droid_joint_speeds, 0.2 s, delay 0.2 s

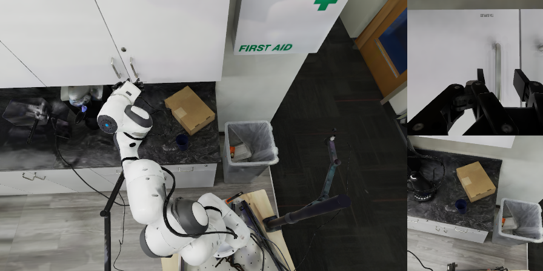R joints -59 -33 73 -115 -17 160 55, 653 241 589, 87 -22 -43, 25 97 0, 40. Camera -60 96 1356, 43 -11 -90, -25 -97 0

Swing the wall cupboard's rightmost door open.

[-0.01, 0.00, 0.00, 0.01, 0.01, -0.02, -0.03, 0.54]
